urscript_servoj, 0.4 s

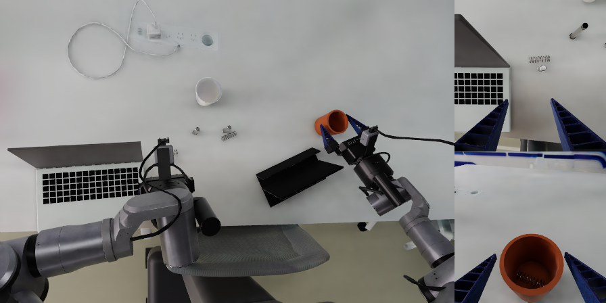R joints -19 -60 45 -64 -26 -25 -54, 485 -385 75, 87 33 -36, 35 -94 0, 102. L joints -46 58 -59 -133 38 91 4, 316 169 123, 37 3 -93, 9 -100 0, 64. Camera 292 202 912, 11 -25 -96, -3 -97 25
servoj([-0.3337, -1.0541, 0.7938, -1.1234, -0.4617, -0.4333, -0.9476]) # right
rq_move(3) # right
servoj([-0.7975, 1.0045, -1.0289, -2.3218, 0.6665, 1.5800, 0.0665]) # left
rq_move(97) # left

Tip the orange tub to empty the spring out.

servoj([-0.4020, -0.9300, 0.8536, -0.8886, -0.4257, -0.5403, -0.9312]) # right
rq_move(96) # right
rq_move(96) # left
